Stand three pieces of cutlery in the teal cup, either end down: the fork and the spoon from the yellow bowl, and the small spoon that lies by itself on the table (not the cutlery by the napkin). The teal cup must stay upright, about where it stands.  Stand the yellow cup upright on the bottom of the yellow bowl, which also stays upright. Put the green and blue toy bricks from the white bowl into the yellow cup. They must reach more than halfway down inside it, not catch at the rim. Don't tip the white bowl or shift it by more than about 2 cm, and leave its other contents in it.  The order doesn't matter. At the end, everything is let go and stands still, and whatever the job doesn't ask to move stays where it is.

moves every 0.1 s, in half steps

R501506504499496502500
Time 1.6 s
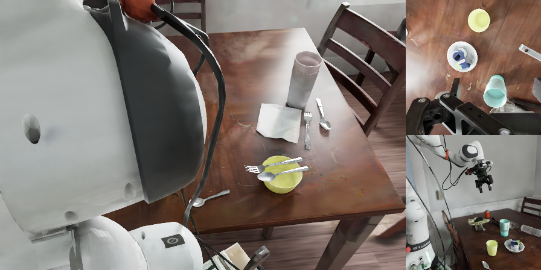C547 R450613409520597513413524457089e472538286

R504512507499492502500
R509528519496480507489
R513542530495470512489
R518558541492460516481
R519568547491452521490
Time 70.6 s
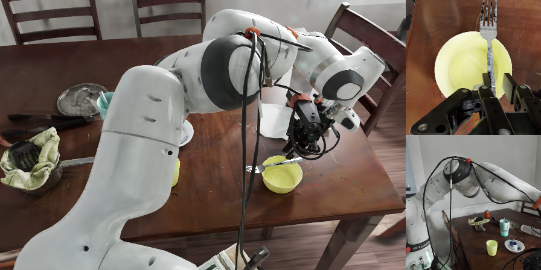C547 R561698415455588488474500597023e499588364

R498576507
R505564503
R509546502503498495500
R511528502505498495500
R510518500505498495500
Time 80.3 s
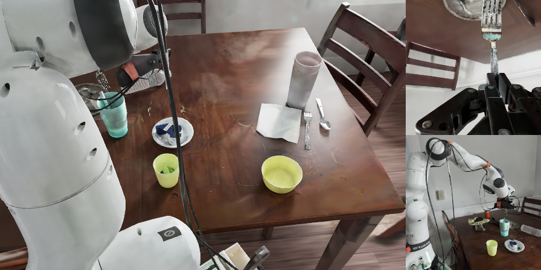C547 R421648467439560552436500424011e454549335

R507604502
R507590502
R507588502
R507586504
R506570507
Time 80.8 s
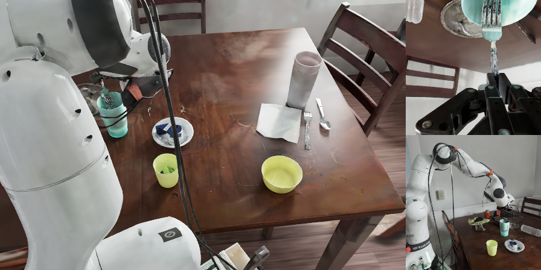C547 R422665466439561551436500424011e451554342

R508578506
R508584506
R506572507
R506570507
R506566507
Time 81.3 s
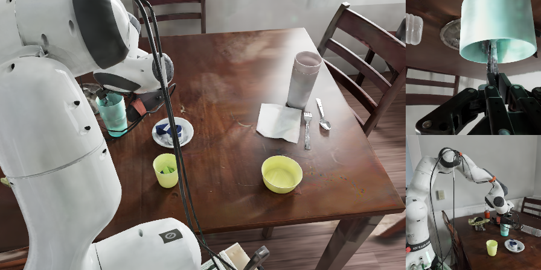C547 R423677465439561551436500424011e449559347

R503552505
R505542503
R502528501
R502516500
R502510500500500500514
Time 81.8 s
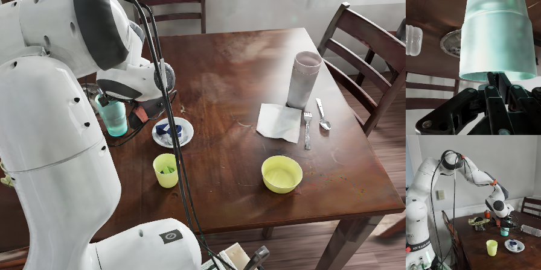C547 R423683465439561551436500423011e448562350

R502508500500500500512
R502508500500500500512
R503508497
R510500491
R515490486
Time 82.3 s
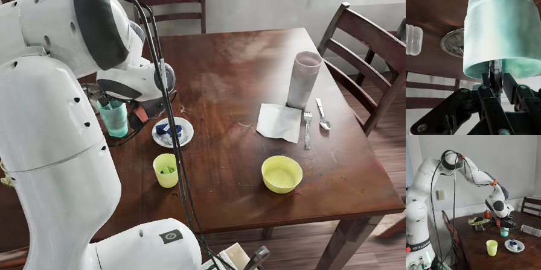C547 R423683465439560552435500424024e449561350

R530474472497502497505
R543458457495504495505
R555452437489510490517
R564452423485518487513
R564466415477526483529
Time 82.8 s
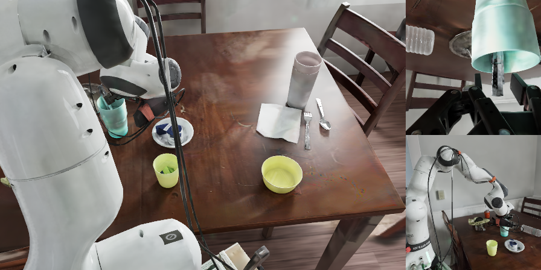C547 R431678461444564553432501427042e451556345

R561480409473530480520
R554492409470532476536
R552498409468534477526
R555500411468536477525
R559500412468538477516
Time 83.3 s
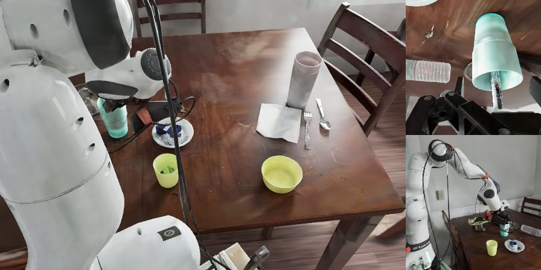C547 R441678448463579550419499441084e453550335

R565500412466540479507
R567500412464542480500
R566498414467542481500
R548494435476534487500
R544494436479532489500
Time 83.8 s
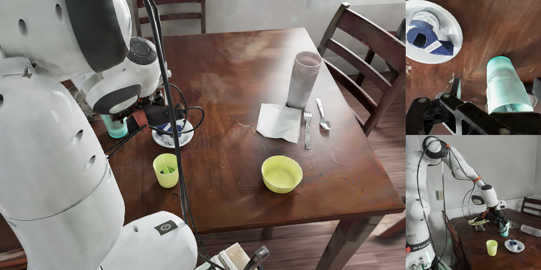C547 R452680435482592536409498459088e454546329

R532490451486526491500
R540492445481530490500
R544496436477534491500
R550502424470540493500
R549506414466542496500
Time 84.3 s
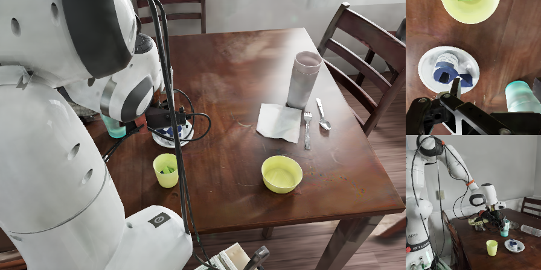C547 R463682425496597523403501477088e456544325

R548508417467542498500
R542508426471538499500
R533508439477530499500
R522512454484524500500
R514512464488518501500
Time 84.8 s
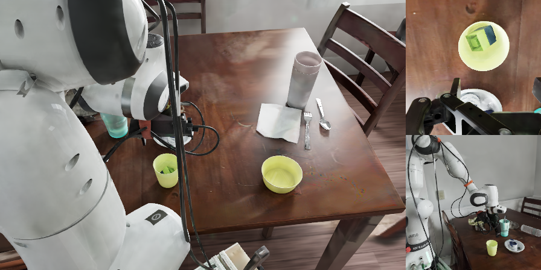C547 R471686413500600506400500495088e459543323

R510512471490514500500
R511512477492514500500
R512512483493512498500
R510508489495512497500
R508510492498510499500
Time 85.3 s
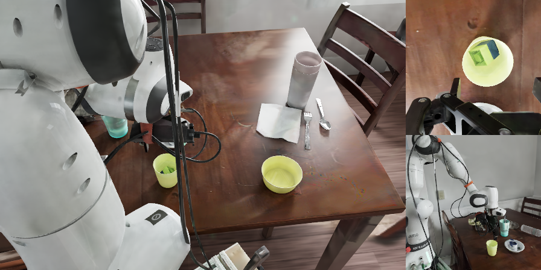C547 R473688409500600501400500499088e458543324

R507512494498508499500
R509514494498508499500
R507514496500506498500e500504510
R506510499e502502508
R502504501
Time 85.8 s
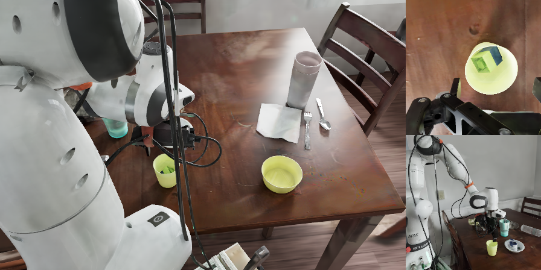C547 R474690407500600499400500502088e458544326

R503500505
R501498506
R499498506
R499498506
R501498506
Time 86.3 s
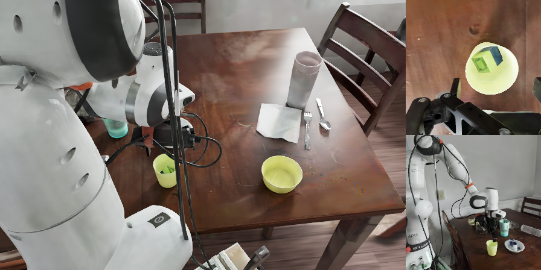C547 R474691408500600499400500502088e458544326

R501498504
hold
hold
hold
hold
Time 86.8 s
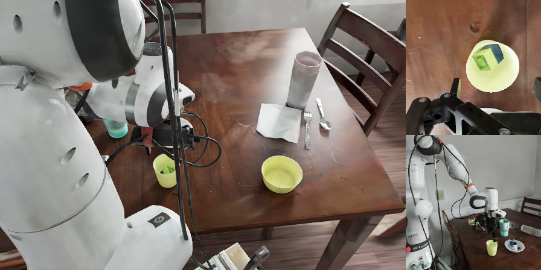C547 R474690408501600500400501503088e458544326

hold
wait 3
R499528504
R498558511
R501582514
R509590510
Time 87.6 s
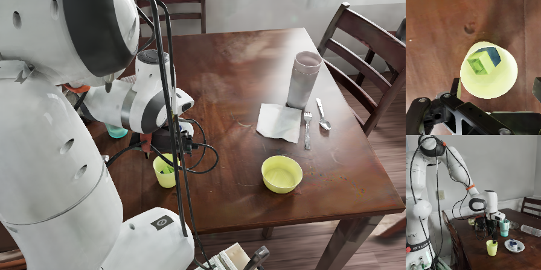C547 R473694408499600501400499505088e456545329

R513586511497496497500
R511564512497496497500
R509544512
R507526511
R504514507
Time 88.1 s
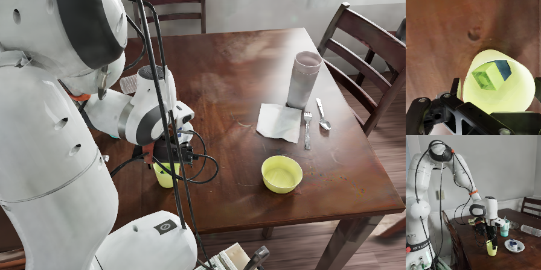C547 R474705407501600500400501506088e451551337

R501510506
R501508506
R503508503500496502460
R503510503500496502460
R503510503500496502460
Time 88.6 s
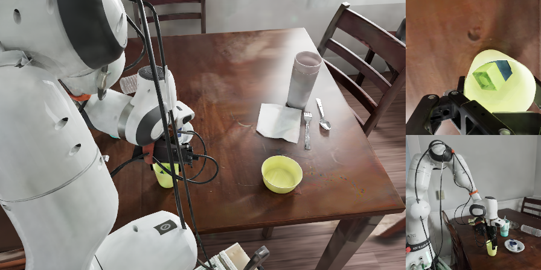C547 R474705407501600500400501506076e451551337

R502510501500496502460
R502498501500496500460
R502484501500496500460
R515460503
R529436501
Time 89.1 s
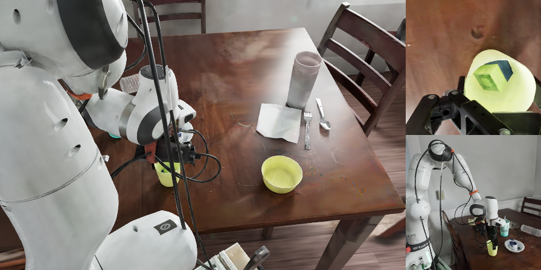C547 R476704408502600501400502504076e452551337

R557418499
R576412490
R585426484496502507490
R584444480496502507490
R580458481496500507490
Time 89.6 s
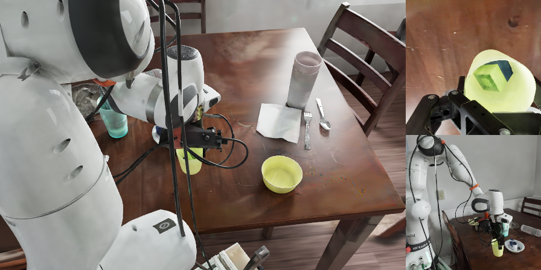C547 R493692409503600502400502505076e459546330

R557472482495498505490
R561476488495496505490
R566476492495496503490
R580472497495496503490
R567476498495496503490
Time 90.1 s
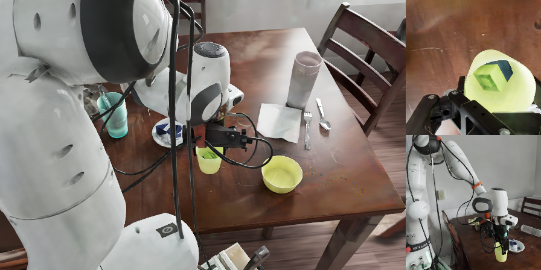C547 R507688408502600503400502505076e464545330

R574478499495496503490
R578482500495496503490
R589484501495498503490
R574488501495498503490
R577492502494498501490
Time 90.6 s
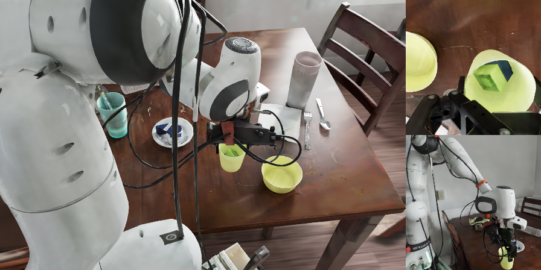C547 R522686407501600503400501505076e467546332

R579494504494498501490
R588496506495498503490
R572498508495498503490
R576500509495496503490
R577504510495496503490e525528543
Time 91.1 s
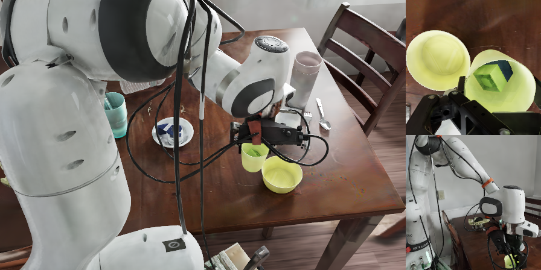C547 R537685406502600502400502505076e470549337

R580506510495496503490e530532546
R568506508495498503490
R562508508495498505490
R550510511495498505490
R542510513495496505490
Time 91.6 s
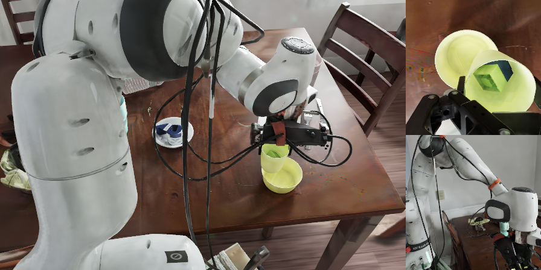C547 R550686406502600502400502505076e475552342

R536510512497496505490
R529508511497496505490
R523506511
R513504509
R511504510
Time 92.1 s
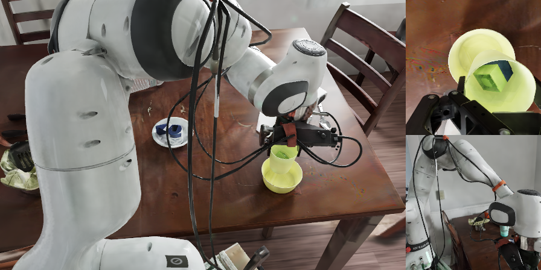C547 R556687406502600501400502504076e477555345

R511504510
R513506509
R514506509
R510504508
R504502507
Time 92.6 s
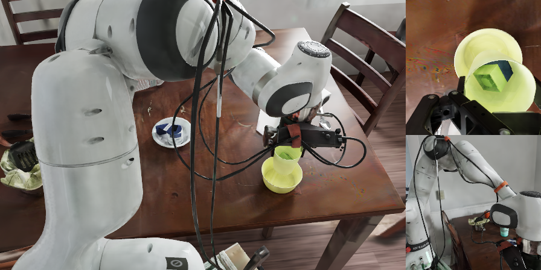C547 R558688406502600501400502504076e478556347

R500500508
R496500509
R496500509
R496498507
R499498506
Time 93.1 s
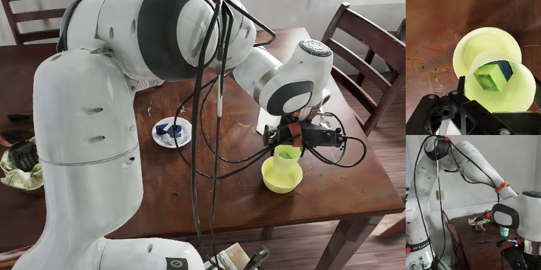C547 R558688407501600501400501503076e479557347

hold
hold
hold
hold
hold
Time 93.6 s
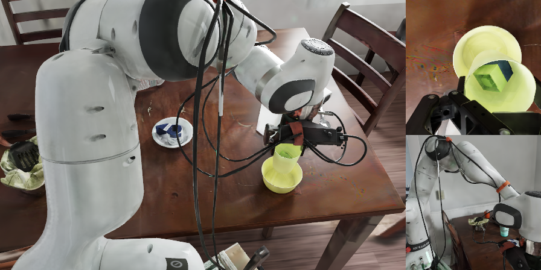C547 R558689408500600500400500503076e479558348

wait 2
R505528505
R511556510
R518576514
R519584512
R519582510499500494490
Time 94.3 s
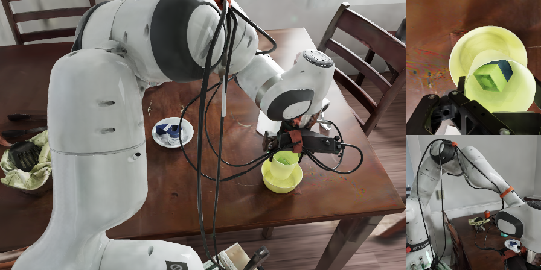C547 R558698408497600500400497503076e481563353

R514562507501500494490
R510542506502500493490
R507520502502500493490
R504508501502500493490
R504504499502500493514
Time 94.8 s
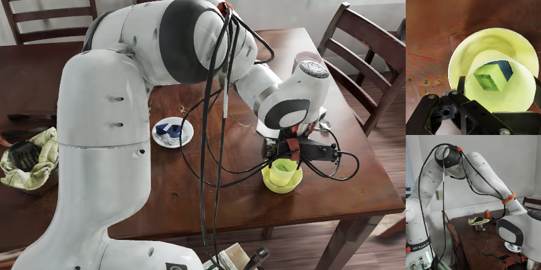C547 R559704408498600499400498503076e482567356

R501506498502500493512
R501506496502500493512
R501506496502500493506
R501494494503500495500
R499480494503500495500
R499444494503500495500
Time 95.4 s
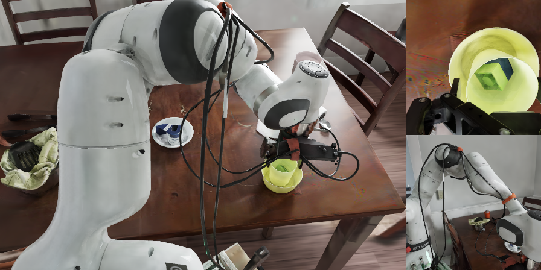C547 R559704408498600499400498503088e482566356

R499408494503500495500
R494374491
R483354488
R476370485
R471394482
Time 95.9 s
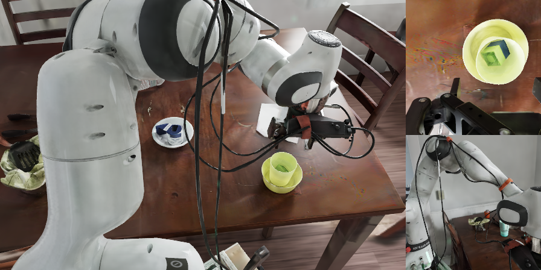C547 R562683410500600501400500501088e479558348

R473438480
R474470479498506500500
R476492479496506499500e497478472
R481500480495504497500
R482500486496504499500
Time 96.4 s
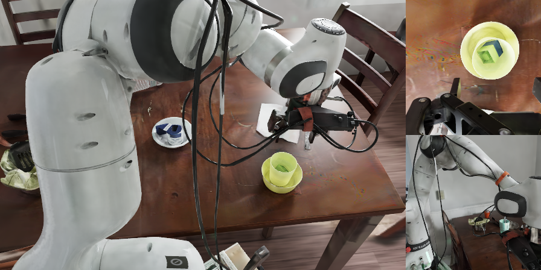C547 R561678408500600500400500502088e478554344

R483498490
R486494493
R491494496
R496494499
hold
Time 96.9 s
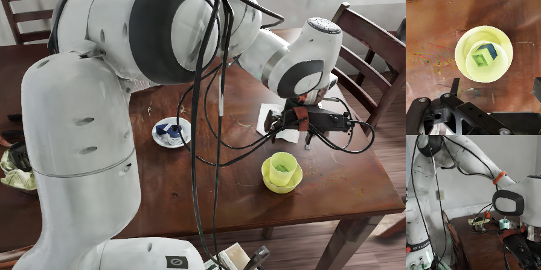C547 R558677407499600499400499503088e478553342

R504502501
R505504503
R504506501
R504504501
R504504501
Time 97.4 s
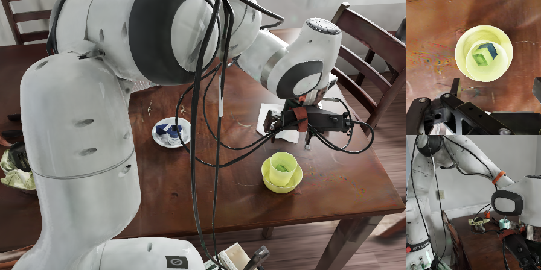C547 R558677407500600500400500503088e478552341

R506502501
R504502501
R504502501
R504502501
R504502501
R504502501
R504502501
R504502501
R504500501
R503500503
R503498503
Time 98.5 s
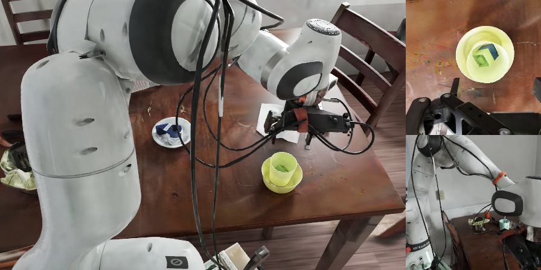C547 R558677407500600500400500503088e478552341

R503498503
hold
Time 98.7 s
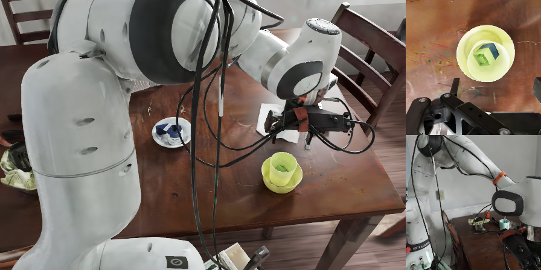C547 R559677407500600500400500503088e478552341

done
